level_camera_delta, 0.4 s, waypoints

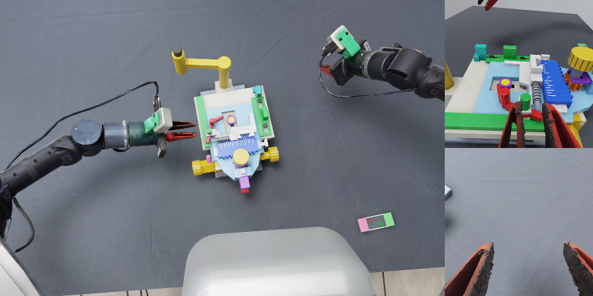R 271 867 456, -39 77 51, 74 -7 67, 55. L -74 872 278, 95 27 15, 17 -4 -99, 19. Camera 1035, 0 97 26, 100 0 0

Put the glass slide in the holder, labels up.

R500500500500500500501 L393518544500476512499
